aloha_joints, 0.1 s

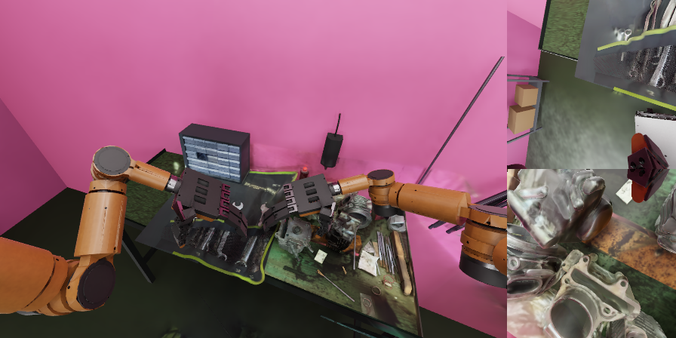R joints 146 -70 20 32 -22 55 -120, 582 -177 81, -7 -20 -98, -55 -81 20, 150, tips -94 -45 167, -184 -207 115, -160 -230 112, -37 -90 43, -19 -109 36. L joints -112 -101 -118 105 -45 -107 -107, 483 168 182, -16 44 -88, 64 -64 -43, 151, tips -95 46 167, -183 207 115, -159 231 111, -36 90 43, -18 109 35. Torso joints 542. Base. Camera 92 1 756, 77 0 -64, 0 -100 -1
[-1.948, -1.761, -2.054, 1.826, -0.792, -1.860, -1.864, 1.00, -0.095, 0.046, 0.167, -0.183, 0.207, 0.115, -0.159, 0.231, 0.111, -0.036, 0.090, 0.043, -0.018, 0.109, 0.035, 2.541, -1.222, 0.355, 0.564, -0.390, 0.956, -2.099, 1.00, -0.094, -0.045, 0.167, -0.184, -0.207, 0.115, -0.160, -0.230, 0.112, -0.037, -0.090, 0.043, -0.019, -0.109, 0.036, 0.542, 0.000, 0.000, 0.000]

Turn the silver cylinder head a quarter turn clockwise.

[-1.948, -1.761, -2.054, 1.826, -0.792, -1.860, -1.864, 1.00, -0.094, 0.046, 0.167, -0.183, 0.207, 0.115, -0.159, 0.231, 0.111, -0.036, 0.090, 0.043, -0.018, 0.109, 0.035, 2.532, -1.229, 0.360, 0.552, -0.382, 0.965, -2.116, 0.73, -0.094, -0.057, 0.161, -0.150, -0.177, 0.143, -0.123, -0.195, 0.143, -0.037, -0.090, 0.043, -0.018, -0.109, 0.036, 0.542, 0.000, 0.000, 0.000]
